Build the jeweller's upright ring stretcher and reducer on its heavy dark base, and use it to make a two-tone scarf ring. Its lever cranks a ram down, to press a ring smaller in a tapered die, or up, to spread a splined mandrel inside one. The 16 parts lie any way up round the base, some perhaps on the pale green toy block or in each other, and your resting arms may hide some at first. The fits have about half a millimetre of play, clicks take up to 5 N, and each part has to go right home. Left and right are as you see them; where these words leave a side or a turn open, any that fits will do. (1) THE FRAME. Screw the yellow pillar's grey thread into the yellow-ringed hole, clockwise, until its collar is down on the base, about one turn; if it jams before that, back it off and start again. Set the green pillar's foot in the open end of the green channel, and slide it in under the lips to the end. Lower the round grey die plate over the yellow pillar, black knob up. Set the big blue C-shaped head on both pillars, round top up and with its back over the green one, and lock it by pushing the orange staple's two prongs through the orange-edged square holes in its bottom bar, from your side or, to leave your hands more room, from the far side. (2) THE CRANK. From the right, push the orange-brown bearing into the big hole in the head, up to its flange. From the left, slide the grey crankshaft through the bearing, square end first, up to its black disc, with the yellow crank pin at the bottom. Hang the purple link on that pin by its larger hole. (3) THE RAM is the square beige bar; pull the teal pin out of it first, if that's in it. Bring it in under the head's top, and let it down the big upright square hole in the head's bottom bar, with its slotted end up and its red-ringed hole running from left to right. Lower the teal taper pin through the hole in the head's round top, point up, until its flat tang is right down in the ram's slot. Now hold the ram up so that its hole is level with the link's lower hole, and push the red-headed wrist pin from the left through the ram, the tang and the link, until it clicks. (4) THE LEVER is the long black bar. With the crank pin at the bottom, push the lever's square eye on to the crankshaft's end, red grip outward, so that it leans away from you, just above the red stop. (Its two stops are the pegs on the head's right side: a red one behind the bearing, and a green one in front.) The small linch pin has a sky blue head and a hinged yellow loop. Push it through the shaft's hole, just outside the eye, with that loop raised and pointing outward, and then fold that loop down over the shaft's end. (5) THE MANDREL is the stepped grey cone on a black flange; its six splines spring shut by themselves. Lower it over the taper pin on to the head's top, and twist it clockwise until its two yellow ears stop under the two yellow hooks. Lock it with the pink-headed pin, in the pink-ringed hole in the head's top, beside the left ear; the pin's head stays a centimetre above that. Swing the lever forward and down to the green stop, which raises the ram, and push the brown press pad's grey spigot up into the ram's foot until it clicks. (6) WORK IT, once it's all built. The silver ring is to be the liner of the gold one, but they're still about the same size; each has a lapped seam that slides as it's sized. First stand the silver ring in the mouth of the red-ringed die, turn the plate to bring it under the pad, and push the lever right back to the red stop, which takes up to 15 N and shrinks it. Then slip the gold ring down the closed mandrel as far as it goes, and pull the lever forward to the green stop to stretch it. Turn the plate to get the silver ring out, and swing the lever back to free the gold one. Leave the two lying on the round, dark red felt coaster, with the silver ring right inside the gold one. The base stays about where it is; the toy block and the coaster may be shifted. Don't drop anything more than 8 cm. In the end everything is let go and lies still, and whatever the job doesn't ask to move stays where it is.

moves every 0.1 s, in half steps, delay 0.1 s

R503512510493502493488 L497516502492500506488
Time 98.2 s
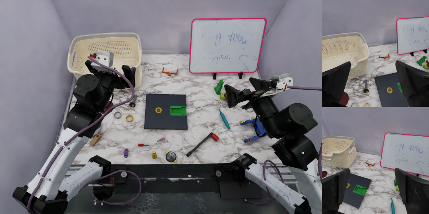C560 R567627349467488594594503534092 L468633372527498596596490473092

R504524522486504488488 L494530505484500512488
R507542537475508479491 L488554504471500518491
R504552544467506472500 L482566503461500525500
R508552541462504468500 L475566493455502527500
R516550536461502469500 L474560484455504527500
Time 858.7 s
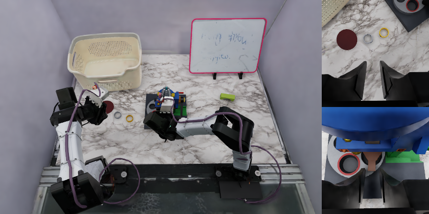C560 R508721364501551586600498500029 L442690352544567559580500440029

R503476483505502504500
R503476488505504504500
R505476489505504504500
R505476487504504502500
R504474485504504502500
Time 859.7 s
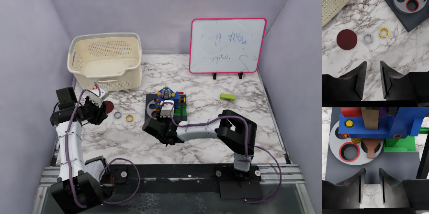C560 R509719358502552585600497499029 L442690352544567559580500440029

R495474503506502505500
R495476503506502505500
R495478503506502505500
R497484502505502504500
R497492502
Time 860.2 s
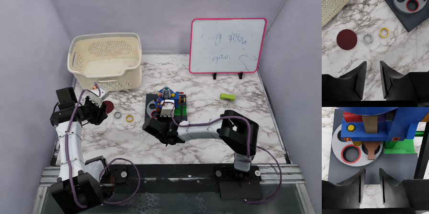C560 R509717359502550587600499499029 L442690352544567559580500440029

R497498502
R496498501
R496500501
R496500501
R496500501
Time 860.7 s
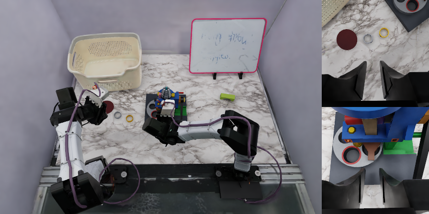C560 R509716359502549587600499498029 L442690352544567559580500440029

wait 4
R500504500
R505502494497494492500
R509498489494488485500
R518494480492480471500
R525490473489472461500
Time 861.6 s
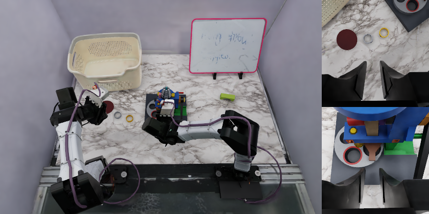C560 R509716359502549587600496500029 L442690352544567559580500440029

R528484467486468456500
R532482465483464453500
R535486463481462450500
R536488462480462448500
R536488462480460448500
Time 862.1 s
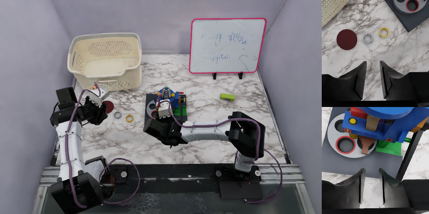C560 R514712354500553585595473517029 L442690352544567559580500440029

R538488463480460448500
R538488463481460450500
R539488465481458450500
R539490465479458451500
R540494466479458451500
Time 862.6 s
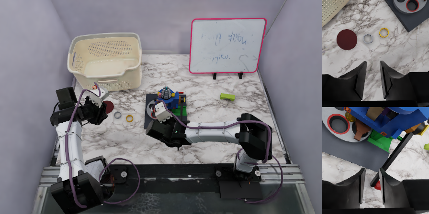C560 R519708349499559581579451537029 L442690352544567559580500440029

R542498465479458451500
R542502465481458450500
R544510466480456448500
R547516466480456448500
R548530468480456448500
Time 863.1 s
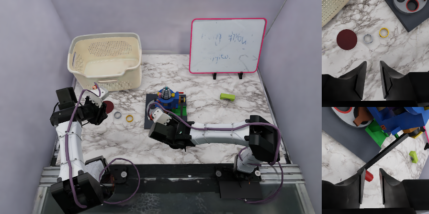C560 R524705345497565576555437555029 L442690352544567559580500440029

R550544467479456446500
R548556468478458449500
R542560470480462455500
R537556473480466462500
R526544479484474474500
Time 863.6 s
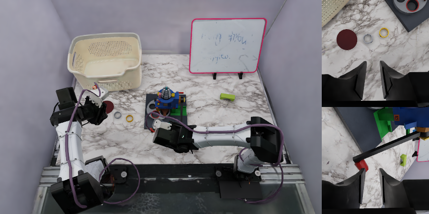C560 R530710341499570571525431568029 L442690352544567559580500440029

R520538483486478481500
R517536483487480482500
R517536483487482482500
R519536482487482482500
R520538483487482482500
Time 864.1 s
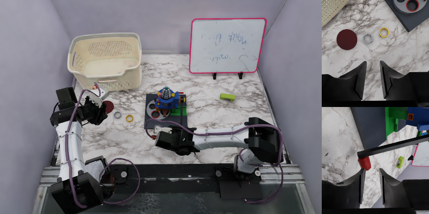C560 R532713340499572569513432572029 L442690352544567559580500440029

R523540481487482482500
R520538483487486485500
R517530486487488489500
R513526488490492493500
R513526488490494493500
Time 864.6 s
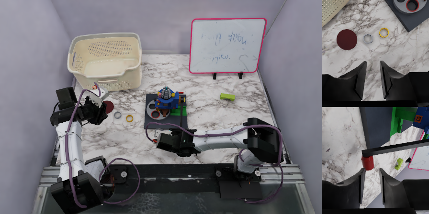C560 R533715340499574568505432573029 L442690352544567559580500440029

R515524487490494493500
R515524487490496493500
R515520490491496494500
R507512493495498496500
R505506497
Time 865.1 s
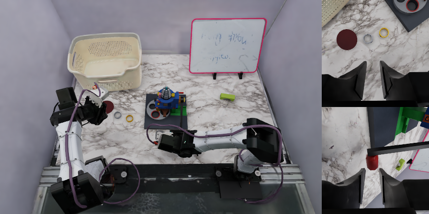C560 R535718338500576565502435576029 L442690352544567559580500440029

hold
hold
hold
R500508510500500500514
R499514516500500500514
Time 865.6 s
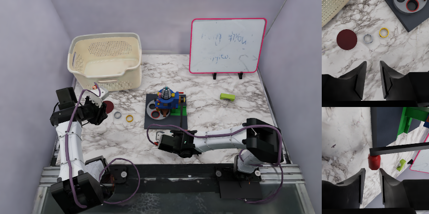C560 R535718338500576564501436576033 L442690352544567559580500440029

R498518521500502500511
R498516518
R498518518
R499518516
R500520517499500496500
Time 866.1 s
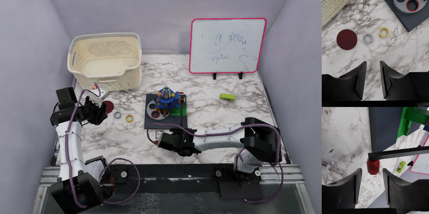C560 R534720340499576565502435576043 L442690352544567559580500440029

R501522519
R500522517
R502518513
R500512510
R500508507
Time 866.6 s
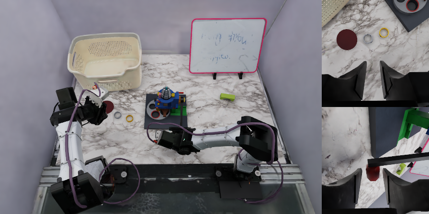C560 R534722342499577564501436577043 L442690352544567559580500440029

R502508506
R503508505
R503508505
R503508505
R502504503
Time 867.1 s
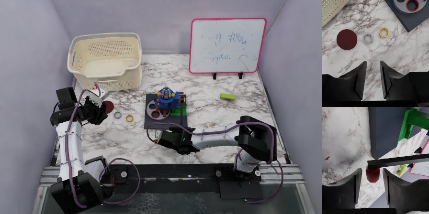C560 R534723343500577564501436577043 L442690352544567559580500440029

hold
hold
hold
R499500498498500501460
R499500498500500500460
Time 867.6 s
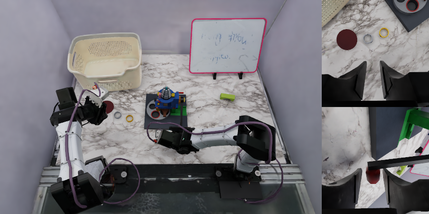C560 R534723343500577564501436577032 L442690352544567559580500440029

R500500500500500500469
R499498498500500500477
R500498500500500500477
R500500500500500500477
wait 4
R500466483
R501434467
R503398463
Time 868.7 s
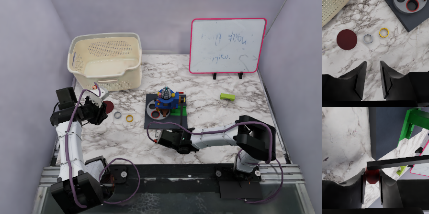C560 R535722342501577564499436577024 L442690352544567559580500440029

R500370463
R504360478
R507360490
R509362509
R510362520
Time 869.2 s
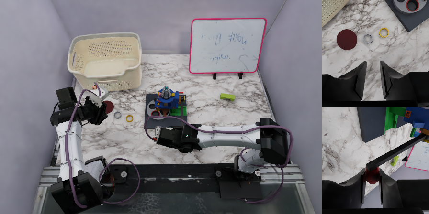C560 R534700338501578563501437578024 L442690352544567559580500440029

R510364537
R507368551
R508376566
R507384579
R505400590
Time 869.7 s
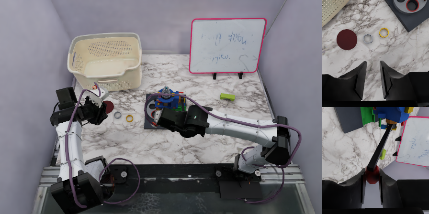C560 R534677347500577564503436577024 L442690352544567559580500440029

R503416594502496496490
R499440592500494493490
R500452589498494494490
R498466573498494497490
R497476568498494497490
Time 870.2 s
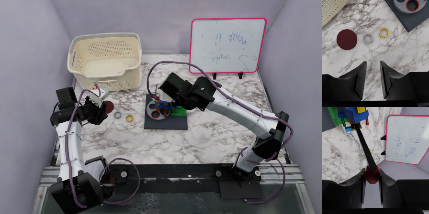C560 R535665365502576565504435576024 L442690352544567559580500440029

R498482566498492497490
R495486572499494498490
R497488578499494498490
R496496580
R494500581500494500490
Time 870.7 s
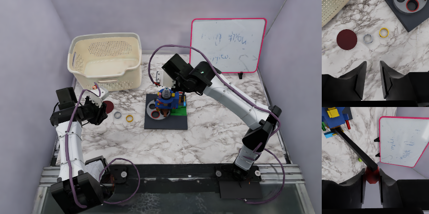C560 R536663379502577564503436577024 L442690352544567559580500440029

R493508579500494500490
R492512577500494500490
R492518575501494502490
R491524573501494502490
R492516550501494502490
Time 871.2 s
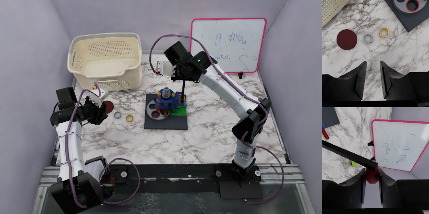C560 R536666394503576565503435576024 L442690352544567559580500440029

R491518546500494500490
R489516540498492501490
R492518540498494501490
R492514530500494503490
R491512526
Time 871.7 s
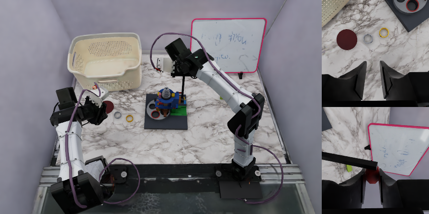C560 R537671402503577564502436577024 L442690352544567559580500440029

R491508519
R492510520
R492514523
R493516525
R492516523
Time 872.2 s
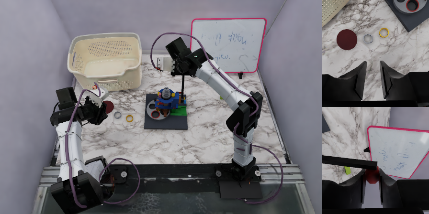C560 R536673404502577564501436577024 L442690352544567559580500440029

R494514522
R494510519
R495506513
R493504510
R494502509
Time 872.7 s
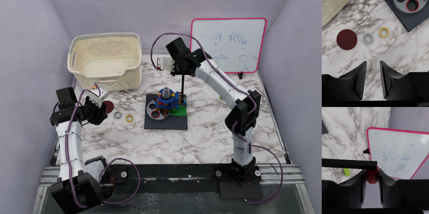C560 R536675406502577564500436577024 L442690352544567559580500440029

R494502509
R494502509
R496502508
R496502508
R496500505
R498498504
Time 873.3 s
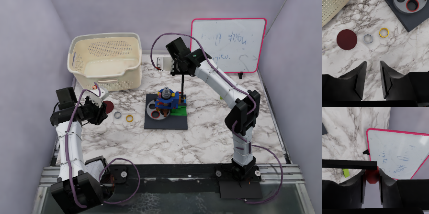C560 R536675407501577564500436577024 L442690352544567559580500440029

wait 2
R495472469
R493446436
R496436409
R498424388
R503430392
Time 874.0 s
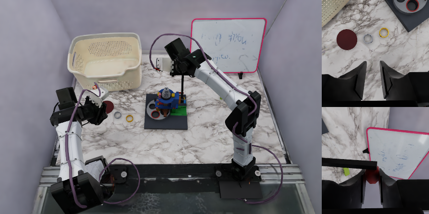C560 R535671401502576565499435576024 L442690352544567559580500440029

R507448389
R506464392496506505490
R506472402498506504490
R506480392495504503490
R507490389495504503490
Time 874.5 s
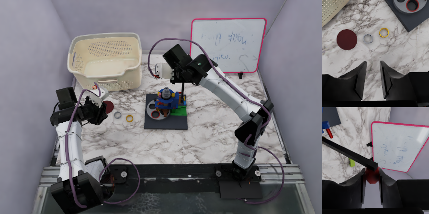C560 R534663385501575566498434575024 L442690352544567559580500440029

R505494398495504503490
R506506395495504503490
R506516395495504503490
R506518405495504503490
R504530403492504503490
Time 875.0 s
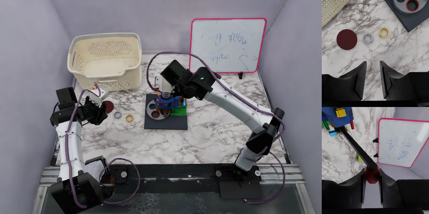C560 R534664368501575566498434575024 L442690352544567559580500440029

R504536409494506502490
R504538416495504503490
R504548416495504503490
R504556420495504503490
R501554430495504503490
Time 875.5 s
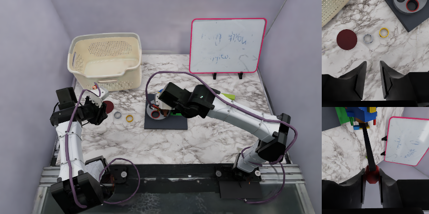C560 R535670354500576565498435576024 L442690352544567559580500440029

R500562438497506502490
R499564444500506503490
R501558453501506504490
R499562461503506505490
R499560468506506508490
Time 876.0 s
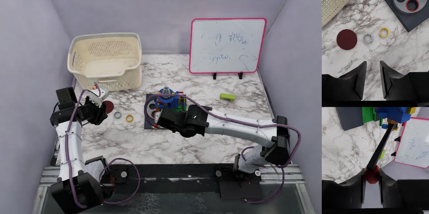C560 R535684342502579562497439579024 L442690352544567559580500440029

R499554474507504507490
R499556481507504507490
R498558487509504509490
R499552491509502506490
R498560497509502506490
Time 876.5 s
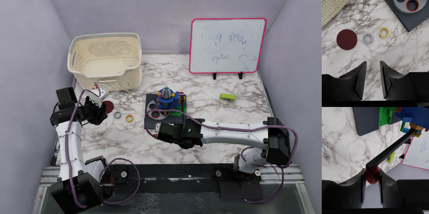C560 R535700337501579561499439579024 L442690352544567559580500440029

R498564504508502504490
R499562506508502501490
R498560511508502501490
R498552514506502501490
R499534513
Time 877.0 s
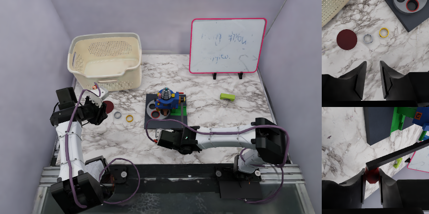C560 R534713338500578562501438578024 L442690352544567559580500440029

R500532514
R503530515
R506532515504498495490
R504522509504496495490
R504518509502498496490
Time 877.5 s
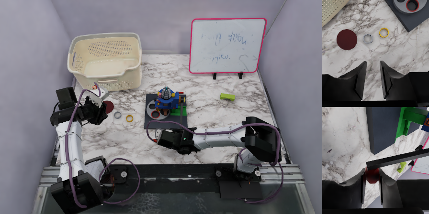C560 R534720341499577563503437577024 L442690352544567559580500440029

R506514508501498494490
R507514510501498494490
R507514510501496492490
R507514507500496493490
R506514508500496493490
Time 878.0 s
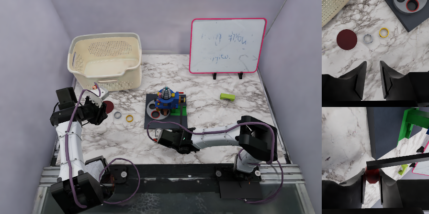C560 R534723343499577564504436577024 L442690352544567559580500440029

R507512507501496494490
R506508505501496494490
R507504503501496494490
R507502503500498493490
R507502503500498493490
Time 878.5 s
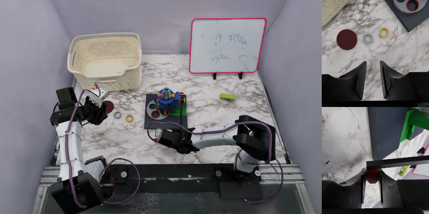C560 R534724343499577564504436577024 L442690352544567559580500440029

R507502503500498493490
R507502503500498493490
R507502503500498493490
R507502503500498493490
R507500503501498494490
R507500503501498494490
R507500503501498494490
R507500503501498494490
R506500501501498494490
R507500503501498494490 L490526503498508497528
R507500503501498494490 L479554505497516492528
R507500503501498494490 L474578504500522486520
R507500503501498494490 L473598500505526479500
R506500501501498494490 L477592499515530477500
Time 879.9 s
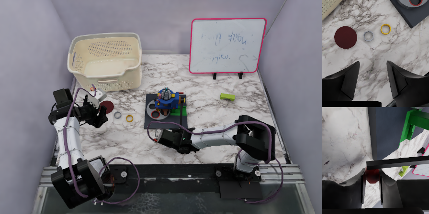C560 R534724343499577564504436577024 L437701352551568553578491437056

R507500503501498494490 L490554503522526482500
R507500503501498494490 L489546505535522480500
R507500503501498494490 L490550500543518474500
R507500503501498494490 L493544497537512476500
R504500502501498494490 L499532498535506477500
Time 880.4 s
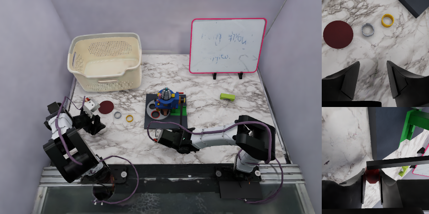C560 R534724343499577564503436577024 L431715351564555555571487431056

R506500501501498494490 L503510505538504485500
R507500503501498494490 L500506503540498484500
R507500503501498494490 L497514500536494482500
R506500501501498494490 L508510501530496483500
R506500501501498494490 L515504511525496487500
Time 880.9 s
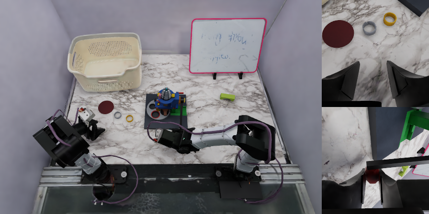C560 R534724343499577564503436577024 L430720350567540563570493429056

R506500501501498494490 L519498516523496491500
R507500503501498494490 L520498518517496490500
R507500503501498494490 L518498519515494490500
R506500501501498494490 L517494520515494490500
R504500502501498494490 L516494518513494488500
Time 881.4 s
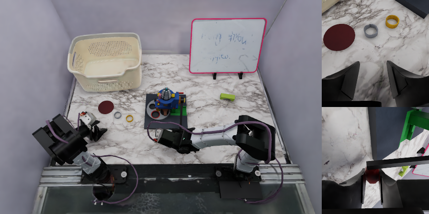C560 R534724343499577564503436577024 L432723353566534567572499430056

R504500502501498494490 L516494518513494488500
R506500501501498494490 L521494522512496489500
R506500501501498494490 L525496524507498490500
R507500503501498494490 L525492529507498493500
R507500503501498494490 L521490532507498493500
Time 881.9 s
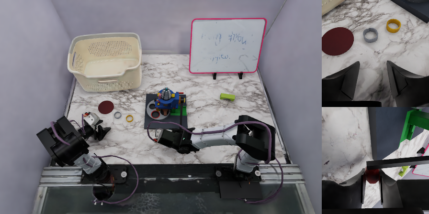C560 R534724343499577564503436577024 L436725356566530569573499431056

R504500502501498494490 L515490524505498494500
R506500501501498494490 L511492522505498497500
R506500501 L508496519
R507500503501498494490 L515504514
R504500502 L515508511
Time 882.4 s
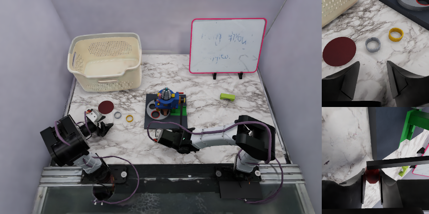C560 R534724343499577564503436577024 L439723360566526570572501431056

R504500502 L513510511496496498500
R506500501 L511510512496494498500
R506500501 L508510511496494498500
R506500501 L505510506496494498500
R504500502 L500506503497494500500
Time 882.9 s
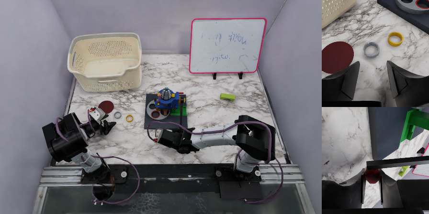C560 R534724343499577564503436577024 L441724362567526570572500431056

R504500502 L497506500
R507500503 L499506496
R506500501 L501508494
R506500501 L501508494
R504500502 L500506497
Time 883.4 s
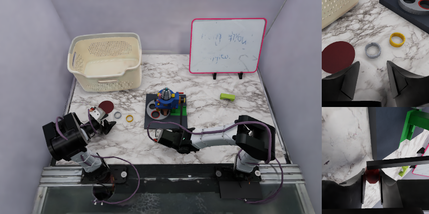C560 R534724343499577564503436577024 L441724363565526571574500432056

R504500502
R507500503
R506500501
R506500501
R506500501
R506500501
R505500504 L507500507
R504500502 L513502515
